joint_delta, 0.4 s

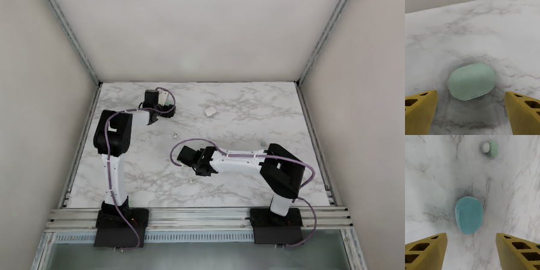R joints 65 101 63 -40 28 -21, 227 -28 65, 50 -5 -86, 85 -14 50, 55. L joints -11 126 77 9 3 4, 551 177 33, 72 -22 -66, -29 -96 0, 75. Camera -167 -6 951, 51 -1 -86, -1 -100 1

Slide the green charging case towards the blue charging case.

R500500500500500500501 L501537534515511506501
